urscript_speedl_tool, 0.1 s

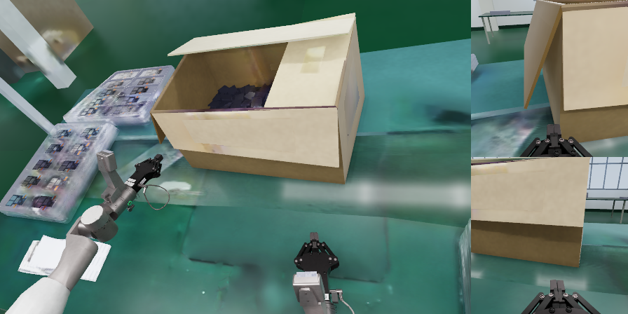R -38 663 302, 9 0 100, 100 0 -9, 0. L -460 621 612, 45 17 88, 89 0 -46, 0. Camera 759, -25 73 64, 95 32 0

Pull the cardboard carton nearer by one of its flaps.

speedl(in_tool([0.000, 0.000, 0.000, 0.00, 0.00, 0.00]), a=5) # right
rq_move(255) # right
speedl(in_tool([0.005, 0.002, 0.016, 0.00, 0.00, 0.00]), a=5) # left
rq_move(255) # left
